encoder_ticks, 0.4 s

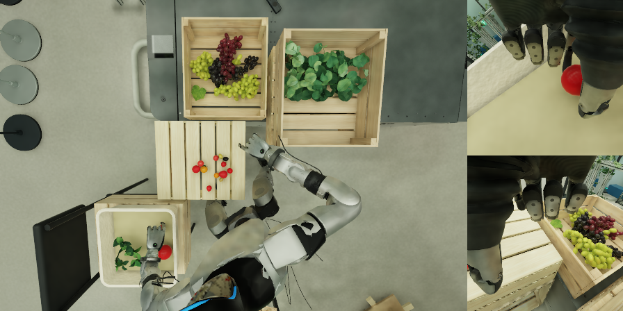R joints 9 -65 27 -16 -52 3 -3, 171 -209 274, -12 20 -97, 93 38 -3, 82, tips -9 42 142, -4 152 140, -20 81 88, -31 82 80, -48 89 77. L joints -1 60 -48 54 79 2 62, 91 358 186, 1 23 -97, 73 -67 -15, 52, tips 3 60 144, 2 129 144, 11 84 89, 24 88 82, 39 94 78. Camera 252 -172 987, -8 6 -99, -56 -83 0
2156,1312,2354,1862,1454,2082,2015,82,-9,42,142,-4,152,140,-20,81,88,-31,82,80,-48,89,77,2037,2726,1498,2667,2945,2075,2749,52,3,60,144,2,129,144,11,84,89,24,88,82,39,94,78

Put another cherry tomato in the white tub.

2156,1312,2354,1862,1454,2082,2015,82,-9,42,141,-4,152,140,-20,81,88,-31,82,80,-48,89,77,2171,2931,1551,2352,2863,2073,2694,56,3,60,144,2,128,144,11,84,89,24,88,82,39,94,78
